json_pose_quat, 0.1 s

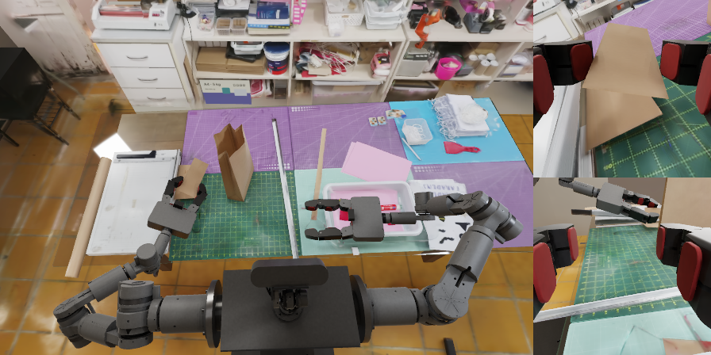R 372 -124 173, 10 98 -18, 99 -11 -4, 106. L 614 413 87, 94 -16 -30, -27 -89 -37, 56. Camera -90 37 1325, 50 1 -86, -3 -100 -2
{"right": {"position": [0.372, -0.124, 0.173], "rotation": [0.438, -0.581, -0.502, -0.468], "gripper": 0.106}, "left": {"position": [0.614, 0.413, 0.087], "rotation": [0.068, -0.773, 0.226, -0.589], "gripper": 0.056}}

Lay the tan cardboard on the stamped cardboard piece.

{"right": {"position": [0.373, -0.119, 0.176], "rotation": [0.440, -0.577, -0.503, -0.470]}, "left": {"position": [0.626, 0.407, 0.089], "rotation": [0.085, -0.791, 0.121, -0.593], "gripper": 0.045}}
